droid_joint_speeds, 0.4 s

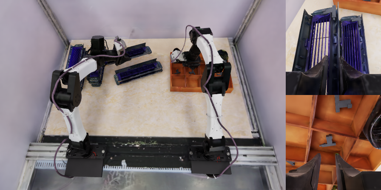R joints 6 138 132 -83 -12 -96, 475 -254 82, -1 22 -98, 98 20 3, 26. L joints -9 113 80 3 52 36, 492 102 155, 39 -86 -32, -92 -36 -17, 18. Camera -184 -40 956, 48 6 -88, 3 -100 -6

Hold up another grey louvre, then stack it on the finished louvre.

[-0.03, 0.13, 0.17, -0.10, 0.01, -0.21, 0.70, 0.04, 0.15, 0.16, -0.01, -0.01, 0.00, 1.00]
